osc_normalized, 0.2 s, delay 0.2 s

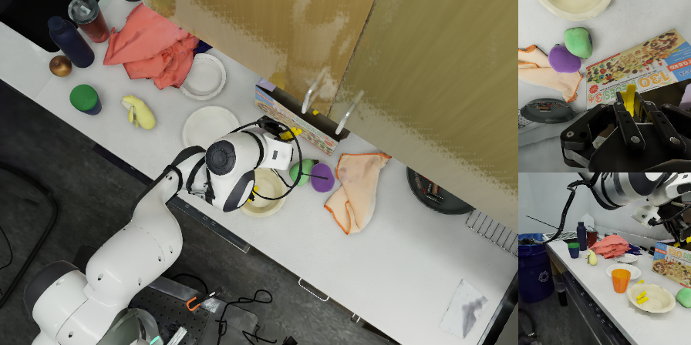R 650 -227 209, 50 -28 -82, 62 77 11, 22. Camera 295 -286 1460, 19 7 -98, 36 -93 0

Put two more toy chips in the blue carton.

[0.300, -0.080, -0.010, -0.066, -0.076, 0.085, 1.00]
